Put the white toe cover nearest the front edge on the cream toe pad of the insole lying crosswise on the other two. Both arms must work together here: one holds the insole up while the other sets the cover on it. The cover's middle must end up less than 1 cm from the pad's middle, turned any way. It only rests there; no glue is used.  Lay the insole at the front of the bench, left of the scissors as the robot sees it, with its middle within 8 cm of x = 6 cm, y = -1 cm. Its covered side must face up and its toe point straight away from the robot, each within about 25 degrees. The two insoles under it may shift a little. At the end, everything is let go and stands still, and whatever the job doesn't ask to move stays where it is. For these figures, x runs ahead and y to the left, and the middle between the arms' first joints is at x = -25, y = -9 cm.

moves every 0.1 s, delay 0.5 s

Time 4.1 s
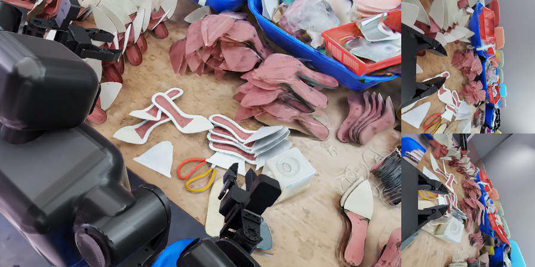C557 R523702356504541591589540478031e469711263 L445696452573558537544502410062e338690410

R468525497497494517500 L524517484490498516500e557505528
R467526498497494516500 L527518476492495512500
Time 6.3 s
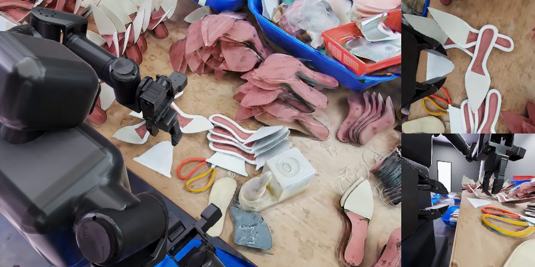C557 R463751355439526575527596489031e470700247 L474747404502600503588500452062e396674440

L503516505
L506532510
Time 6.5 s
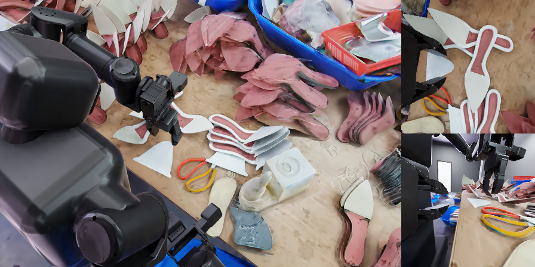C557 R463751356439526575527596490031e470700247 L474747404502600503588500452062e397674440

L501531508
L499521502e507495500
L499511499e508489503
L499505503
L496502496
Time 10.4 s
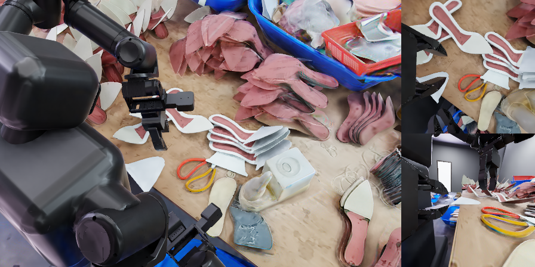C557 R463751355439526575527596489031e470700247 L474743402517598492491494401062e402650444

L503504525499516495500
L503505525499516495500
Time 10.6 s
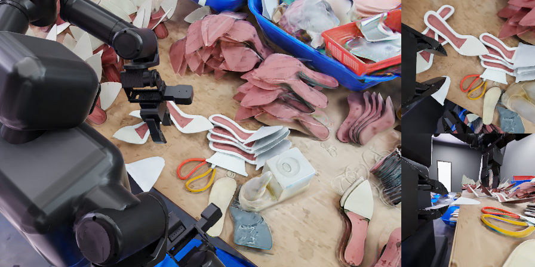C557 R463751355439526575527596489031e470700247 L475740407520598490478494403062e400649445

L503505526499515496500e485501502
L502505526499515496500e486502501
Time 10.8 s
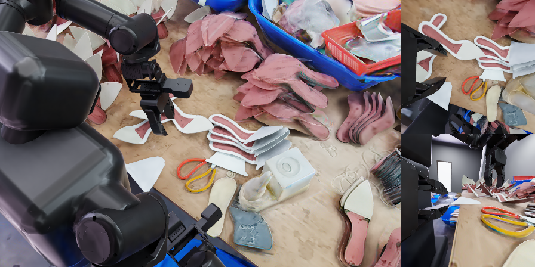C557 R463751355439526575527596489031e470700247 L476740413522597487467495406062e397648445

L502505524499513496500
L501505522499512496500
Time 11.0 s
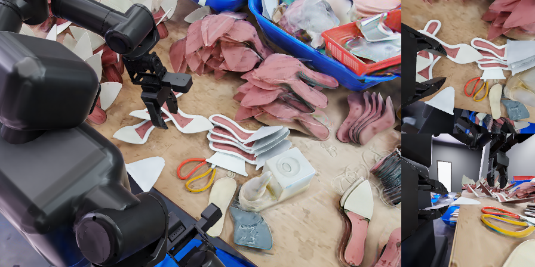C557 R463751355439526575527596489031e470700247 L478741419525595482452496412062e393648446

L502503517500508497500
L500503512500504499500
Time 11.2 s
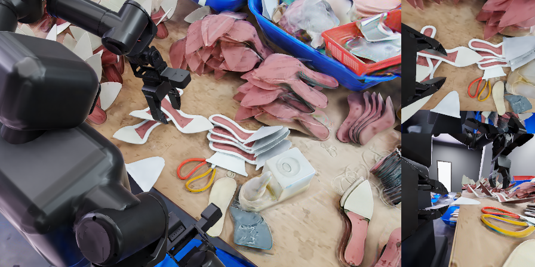C557 R463751355439526575527596489031e470700247 L479741423525595480444497417062e391648446

L501501505
L501500502
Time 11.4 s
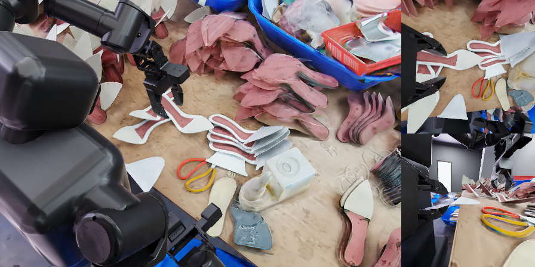C557 R463751355439526575527596489031e470700247 L479742428526594476435498424062e389648447

hold
hold
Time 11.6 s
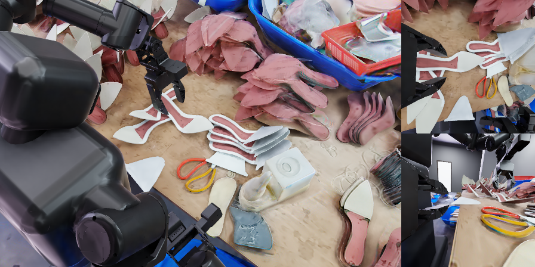C557 R463751355439526575527596489031e470700247 L480743432526593474430500428062e388648447

R500507507500499501500 L500508500499500499500
R500513513 L499514501498500498500
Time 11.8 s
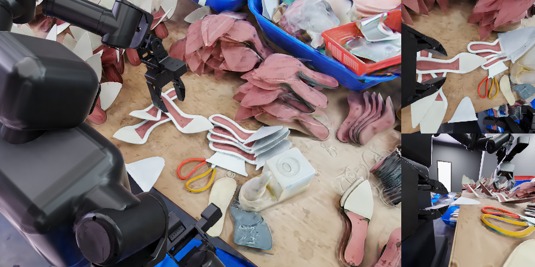C557 R463751355439526575527596489031e470700247 L480743433526593473429500429062e387648447

R500510512 L497515501
R498506511 L497512502499499499500
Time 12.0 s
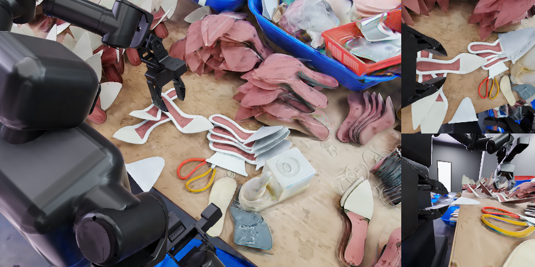C557 R463751355439526575527596489031e471701247 L480743433526593473429500429062e387649447

R497505511500499500500 L500510501
R497505510 L498510501
R498503507 L499507500
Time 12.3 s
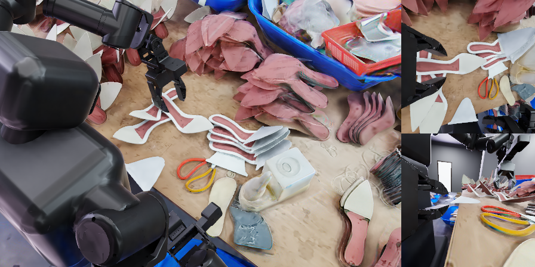C557 R463754358438526574527596489031e471702249 L480745433527592472429500430062e387650447

R497502506 L500506499
R497501506 L501505500
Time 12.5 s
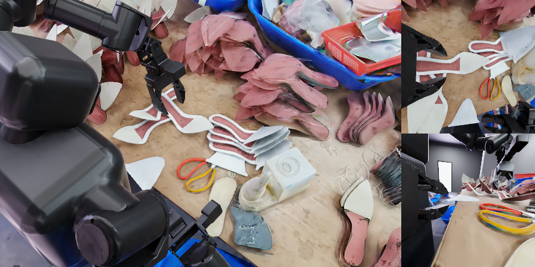C557 R463755360438526574527596489031e472704251 L480747433528592471429500430062e387651446

R497501506 L500505500
R497501505 L500505500
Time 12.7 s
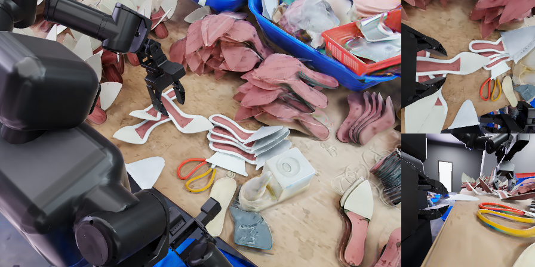C557 R463757362437526573527596490031e473705253 L479749433528592471429500429062e387652446

R496501505 L500506500
R497501505e503500501 L500505500
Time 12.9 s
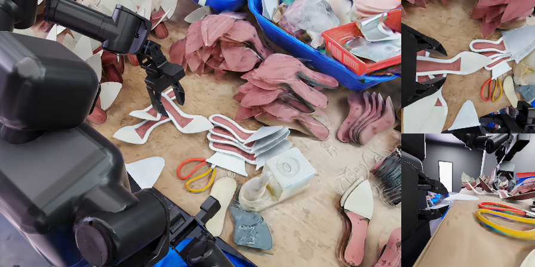C557 R462757363437526573527596489031e473706254 L479750433528592471429500429062e387653446

R498500503e504500499 L500503500
R500500500
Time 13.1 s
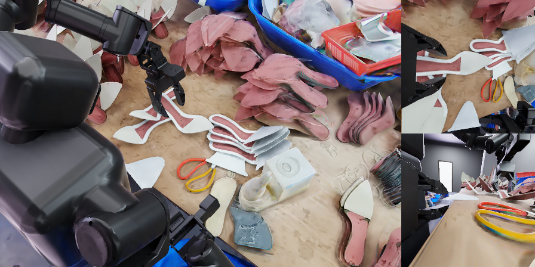C557 R461757364437526573527596489031e472706255 L479751433528592471429500429062e387653446

R500500500
hold
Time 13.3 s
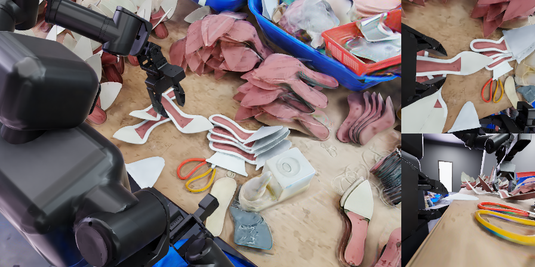C557 R461758364437526573527596489031e472707255 L479752433528592471429500429062e387654446

hold
hold
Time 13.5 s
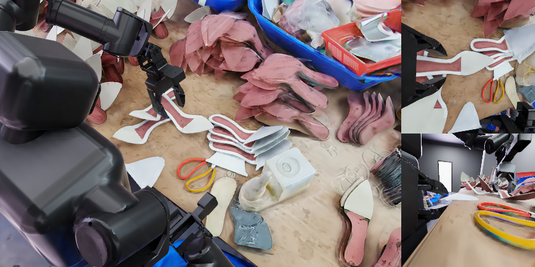C557 R460758365437526574527596490031e473707255 L479753433528592471429500429062e388654446

hold
R500500500500500501469 L500500500499500500468
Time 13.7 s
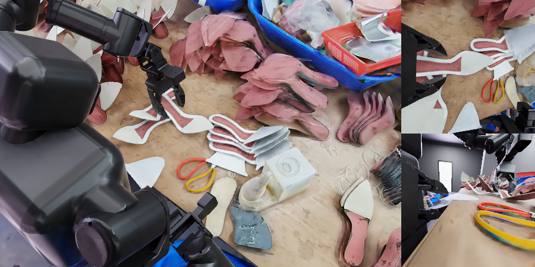C557 R460758365437526574527596490031e473707255 L479753433528591471429500429062e388654446

R500500500500500501469 L500500500499500500468
R500500501500500500479 L499500500500500500476
L500500499500500500483
L500500500500500500483
L500500500500500500483
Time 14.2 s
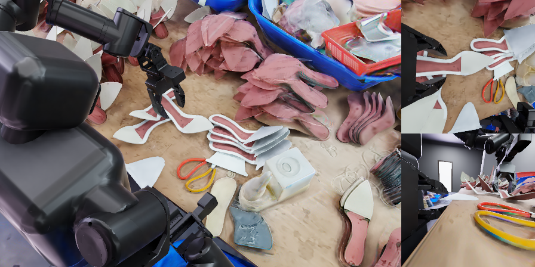C557 R460758365437526574527596489021e473707255 L479753433529591471429500429055e388654446

hold
hold
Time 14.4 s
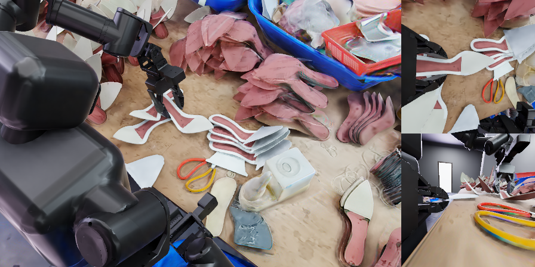C557 R460757365437525574526596490005e473707255 L479753433529591471429500429048e388654446

R504491497 L501487498500499500490
R508479495 L501474496500497500490
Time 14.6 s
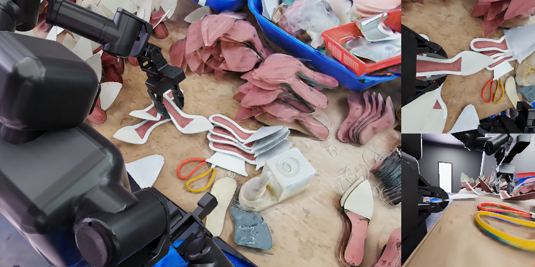C557 R460757365437525574526596490005e473707255 L479753433529591471429500429048e388654446

R518472496502503498496 L504466493501493499490
R525471498504506497500 L504468490501490500490
R532468499505508496500 L502471484500488501490
R538465501506510496500e502489486 L502473483501485500490
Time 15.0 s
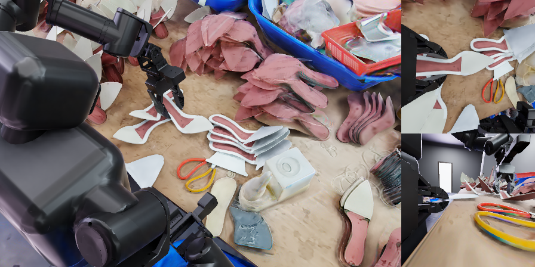C557 R460756365437525573526596490004e473706255 L479752433528592471430499429048e387653446

R543464502507511495499e503489487 L499478478501484500490e498507500
R543467500507510495499 L496481474501484501490e500513499
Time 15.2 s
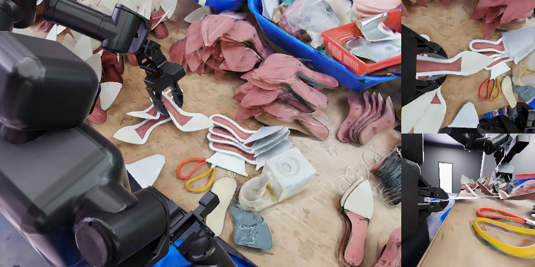C557 R465749364439525576527596491002e472705253 L479744431530592474435499424048e386650447

R536469505508511495499 L492489466500484501490
R529473511509512494499 L492494463500484501490
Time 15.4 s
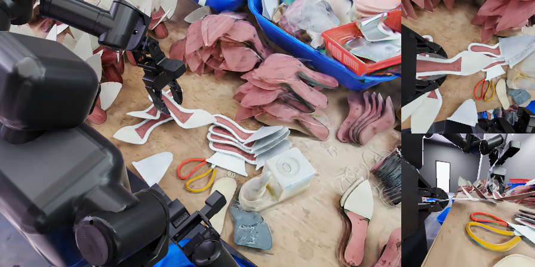C557 R470744364443524579529595492002e472704251 L479740429531592476441498419048e385649447

R513481520509513495499 L488500459500485501490
R501488527509513495499 L487502458500485501490
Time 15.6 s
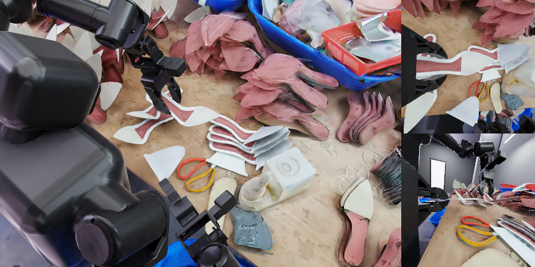C557 R481734365452521585532595495002e472701248 L479735424533593483455499410048e385650447

R490496530508510496499e476502506 L486503461499486502490
R487501532507508497499e486501505 L487504465499488502490
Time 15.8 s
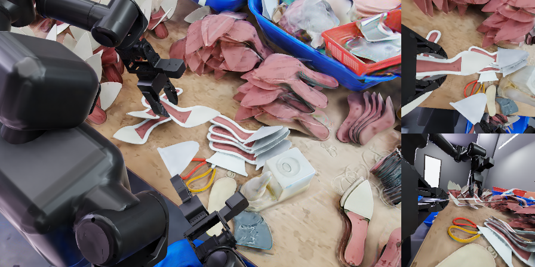C557 R489728366460517590536593498002e470701248 L477733417535593488468500405048e385653446

R486508526504503500499 L491502476500492501490e501515497
R490510521502501501499 L493502482500496501490e501513497
